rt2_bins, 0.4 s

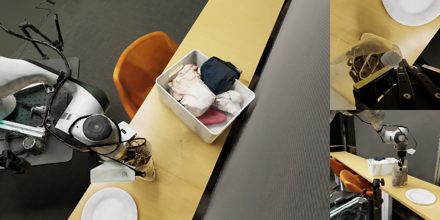R 594 -333 191, 0 0 -100, -100 2 0, 4. Camera 743 -562 1059, 3 45 -89, 100 -7 0

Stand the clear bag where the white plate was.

0 128 128 129 128 128 128 246
